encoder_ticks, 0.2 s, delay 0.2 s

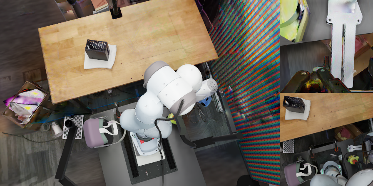R joints -28 8 -40 -159 24 151 5, 114 -301 37, 4 23 -97, 99 -13 1, 59. Camera -120 58 1422, 25 -6 -97, -26 -97 0
1727,2136,1591,243,2326,3770,2106,59

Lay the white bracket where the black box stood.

1722,2157,1594,262,2324,3778,2097,58
